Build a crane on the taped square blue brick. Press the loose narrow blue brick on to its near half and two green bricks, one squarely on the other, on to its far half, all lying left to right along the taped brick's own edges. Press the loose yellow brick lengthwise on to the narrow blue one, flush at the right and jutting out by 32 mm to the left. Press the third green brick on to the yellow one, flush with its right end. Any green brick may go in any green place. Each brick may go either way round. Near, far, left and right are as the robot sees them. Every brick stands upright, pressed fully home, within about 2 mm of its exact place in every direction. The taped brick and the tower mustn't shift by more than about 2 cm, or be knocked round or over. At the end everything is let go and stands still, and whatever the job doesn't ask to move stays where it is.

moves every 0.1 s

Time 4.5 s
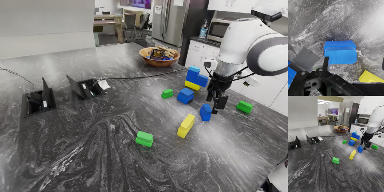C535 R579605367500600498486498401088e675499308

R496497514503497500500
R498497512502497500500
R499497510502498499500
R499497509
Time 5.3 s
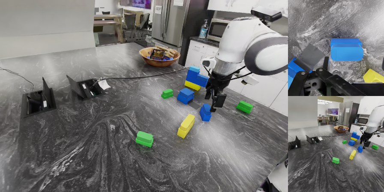C535 R579605370500600500488500401088e674499308

R500499502
hold
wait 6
R503509504
R504517509
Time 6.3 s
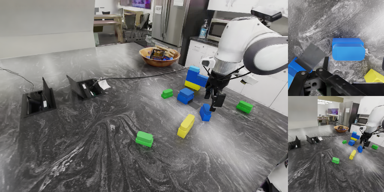C535 R579605371501600500488500401088e673498309

R504526509
R502531507
R501531504
R501527501
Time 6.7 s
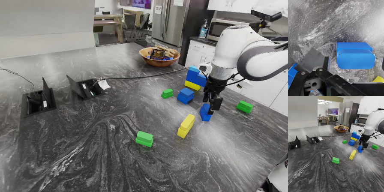C535 R579612373502600500488500401088e669498311

R501520500
R501516500
R501514500
R501514500
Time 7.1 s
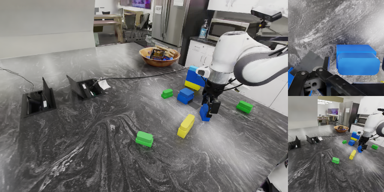C535 R579616373502600500488500401088e667498312

R502514500
R502515500
R502513500
R501510500
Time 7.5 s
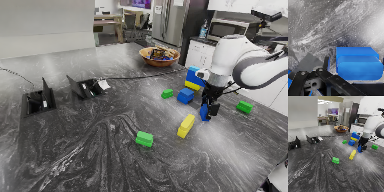C535 R579619373502600500488500401088e666497313

R501507500
R501505501
R501505500
R501505500
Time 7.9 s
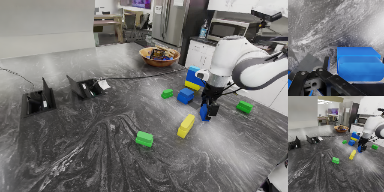C535 R579619373502600500488500401088e665497313

R502504500
R502503499
hold
hold
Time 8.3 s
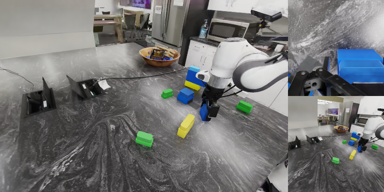C535 R580621373501600500488500401088e665497314

R500498499
R499498499
R500498499
R500498499
R500498499
R500498499
R500498499
R500498499
R500498499
hold
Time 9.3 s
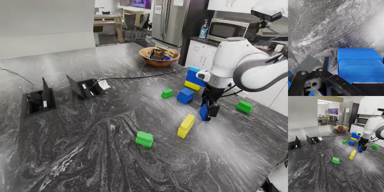C535 R580620373500600500488500401088e666497313

hold
hold
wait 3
R501500499499500500460
R501500499500500500460
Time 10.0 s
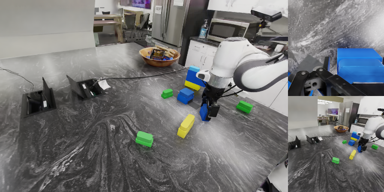C535 R580620373500600500488500401078e666497313

R500500499500500500460
R500500499500500500460
R500500499500500500460
R500500500500500500460
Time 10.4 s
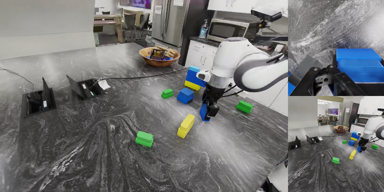C535 R580620373500600500488500401063e666497313

R500500500500500500460
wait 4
R499488503500504500490
R498476505500508500490
R493467515500516500490
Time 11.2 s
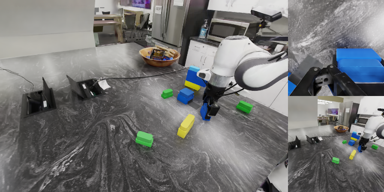C535 R580618373500600500486500401063e667498313

R487463525500523500490
R483466535500527500490
R480472541500529500490
R478478543499529499490
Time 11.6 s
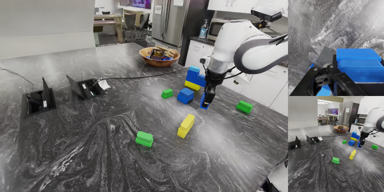C535 R577606381498600502463501407063e668498312

R475483545498529498490
R472487546498529498490
R471490544497528498490
R475496534497522498490
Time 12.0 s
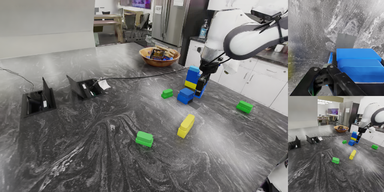C535 R573599392499600503440501420063e662497316

R477501530497519499490
R478505527497518499490
R480506525497517500490
R481507522497515500490
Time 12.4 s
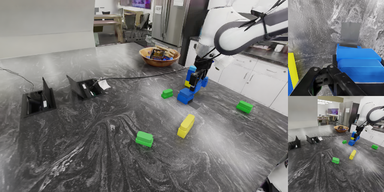C535 R570599399500600503429502430063e656497320

R484507517497512500490
R486510511497509500490
R488513508497507500490
R489515506497506500490
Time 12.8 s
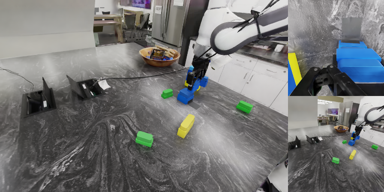C535 R569600401501600503425502434063e654498322

R489516506497506501490
R488517506497506501490
R488517507497506501490
R488515507498506501490
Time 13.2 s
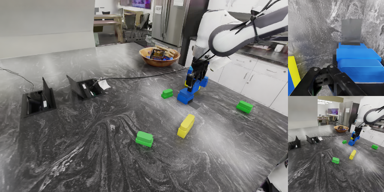C535 R569602401502600501424502435063e652498322

R488512507498505502490
R488510507499505502490
R488509507499504502490
R489509507498504502490
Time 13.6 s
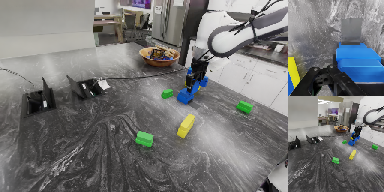C535 R569603401501600501423502436063e652498323

R489509507498504502490
R490508506499503501490
R492506505
R494503503
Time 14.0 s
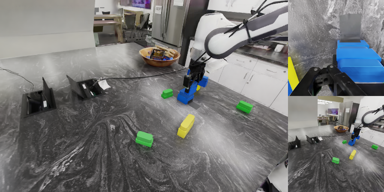C535 R567605403500600500422500438063e650498325

R496500500
R499498499
R501497499
R502497498
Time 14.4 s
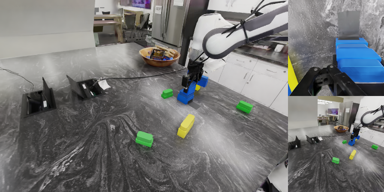C535 R566605403500600500421500438063e648499325

R503498498
R503498498
R503498498
R503498498
R503498498
R503498498
R503499498
R503500498
R502500498
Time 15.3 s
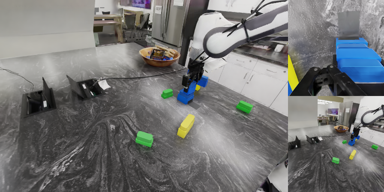C535 R566604403500600500421500438063e649499325

R502501498
R502501499
R501501499
R501501499
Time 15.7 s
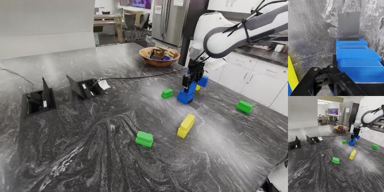C535 R566605403500600500421500438063e649499325

hold
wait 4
R500503501
R501505500
R501505500
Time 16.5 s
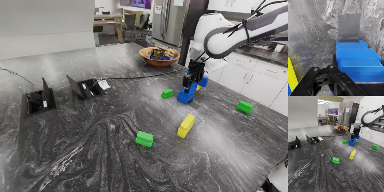C535 R567605402501600500421500438063e649499325

R500504501
R499504502
R498504503
R498504503
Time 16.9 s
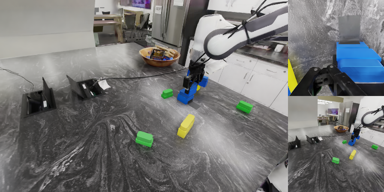C535 R567606402501600500421500438063e649499325

R498503503
R498505503
R498507503
R498510503
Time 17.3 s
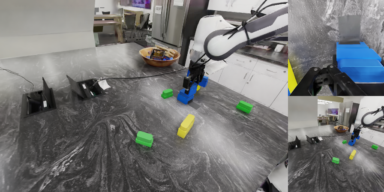C535 R567607402501600500421500438063e649499325

R498512503
R499513503
R499515502
R499517502
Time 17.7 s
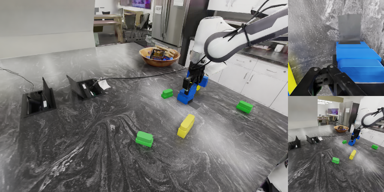C535 R567608402499600501421500438063e649499325

R500518502
R500519502
R500521501
R501522501
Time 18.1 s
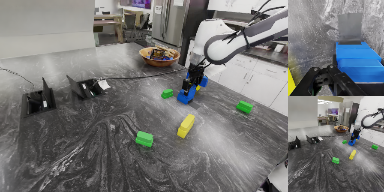C535 R567610402499600502421500438063e649499325

R501521501
R501521501
R501523501
R501525501
R501528501
R500500500500500500490
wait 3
R500500500500500500524
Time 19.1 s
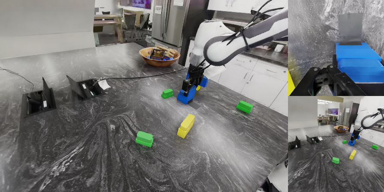C535 R567611402499600502421500438063e648499325

R500500500500500500524
R500500500500500500524
R500500500500500500519
R500500500500500500505
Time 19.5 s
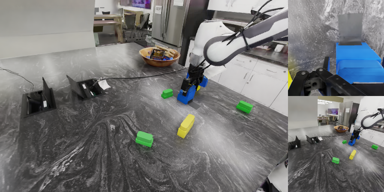C535 R567611402499600502421500438087e649499325

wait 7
R500488500
R500477500
R497459501500501500500
R493445503500502499500
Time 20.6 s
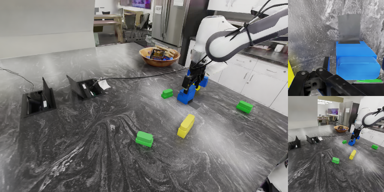C535 R567605402498600501421500438087e650498324

R478458510500504499500
R465477515499505499500
R457497518499506498500
R452515520498506497500
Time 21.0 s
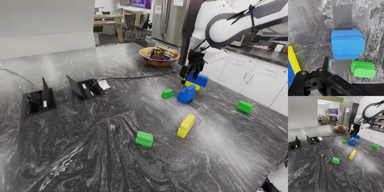C535 R561594404497600503419500441087e649499324

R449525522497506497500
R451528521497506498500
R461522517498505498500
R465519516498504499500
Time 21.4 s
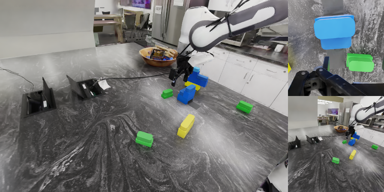C535 R551601409500600501417501444087e639502331

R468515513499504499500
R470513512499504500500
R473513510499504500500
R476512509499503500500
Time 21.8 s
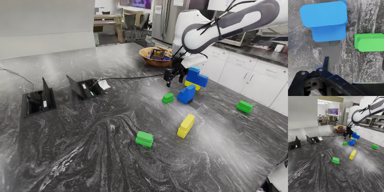C535 R546604411500600501416501446087e634504335

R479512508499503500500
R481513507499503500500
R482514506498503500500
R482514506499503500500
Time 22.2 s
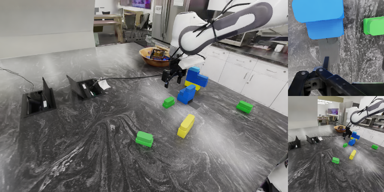C535 R544606412501600501415501447087e632505336

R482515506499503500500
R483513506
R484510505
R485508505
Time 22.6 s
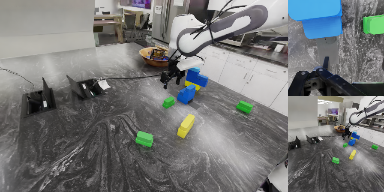C535 R543607412501600500415501447087e630506337

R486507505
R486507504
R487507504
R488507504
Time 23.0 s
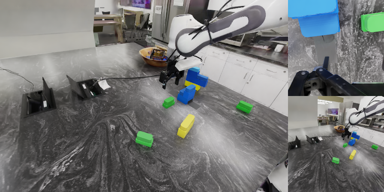C535 R542608413501600500414501448087e629507338

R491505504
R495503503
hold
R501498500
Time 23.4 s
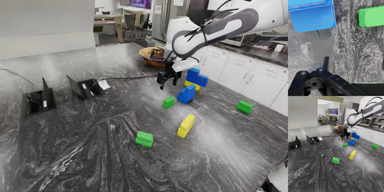C535 R539610414501600500414500449087e627508339

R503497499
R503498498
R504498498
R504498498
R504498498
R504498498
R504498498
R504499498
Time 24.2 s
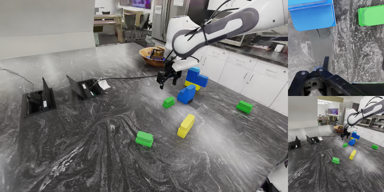C535 R539609414500600500414500449087e627508339

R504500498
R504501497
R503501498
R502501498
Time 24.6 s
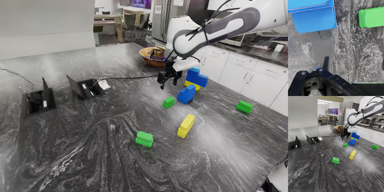C535 R540609414500600500414500449087e627508339

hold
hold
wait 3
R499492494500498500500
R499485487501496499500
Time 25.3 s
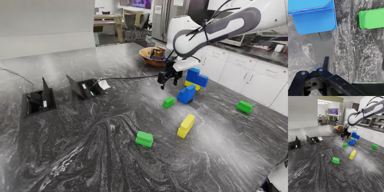C535 R540609413501600500414500449087e628508338

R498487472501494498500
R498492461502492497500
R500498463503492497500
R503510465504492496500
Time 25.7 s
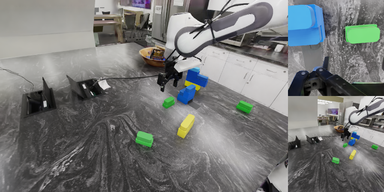C535 R538606402502600499418501443087e630505334

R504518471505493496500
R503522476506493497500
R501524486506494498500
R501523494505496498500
